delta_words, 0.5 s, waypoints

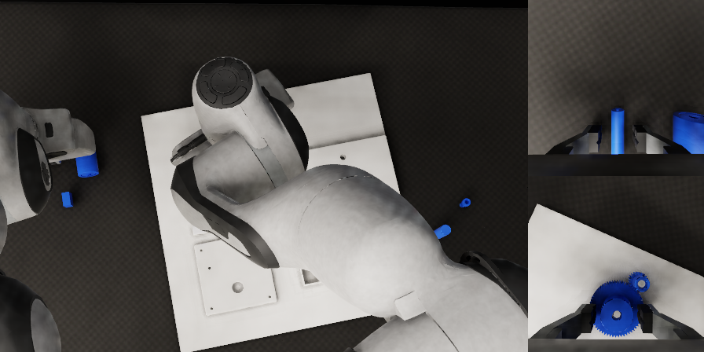R -46 1092 297, 1 100 2, 82 -2 57, 45. L -359 1107 268, 1 100 0, 98 -1 19, 35. Camera 1121, 0 98 21, 100 0 0

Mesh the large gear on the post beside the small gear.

R right 14 up 28 near 13 tipnear 1 ccw 1 open 1 L right 0 open 1
